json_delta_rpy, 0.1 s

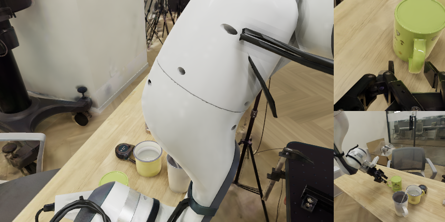R 608 100 70, 39 -63 -67, -86 -50 -2, 45. Camera 346 368 663, 27 -76 -59, -94 -34 0

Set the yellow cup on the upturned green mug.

{"arm": {"position": {"x": 2.6, "y": -16.6, "z": 12.7}, "rotation": {"roll": 3.7, "pitch": 2.4, "yaw": -0.7}, "grip": 0.53}}
